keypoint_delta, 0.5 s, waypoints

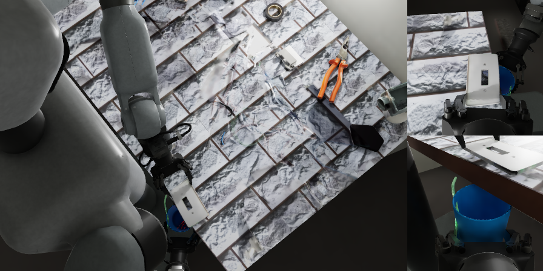R -67 1265 48, 2 58 81, 100 0 -3, 79. L -65 1129 123, 29 82 -50, -86 -1 -51, 65. Camera 1149, 0 97 24, 100 0 0

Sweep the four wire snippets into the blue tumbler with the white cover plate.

R500500500541500498460500501 L511475507537500521467499479
